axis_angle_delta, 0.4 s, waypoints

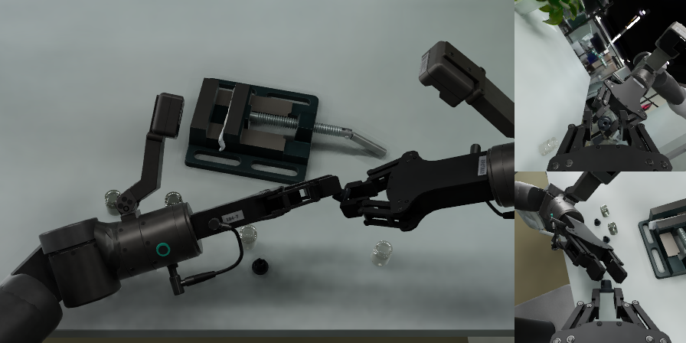R 483 -119 131, 10 82 -56, 92 -29 -26, 17. L 495 -91 137, 25 -95 19, -52 3 85, 32. Camera 155 8 735, 51 -4 -86, -1 -100 4

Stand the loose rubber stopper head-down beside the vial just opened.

right position: 0.0 0.0 0.0; gripper: 1.5
left position: -0.3 -0.3 -0.2; rotation: 0.09 -0.10 -0.99 0.2; gripper: 0.5
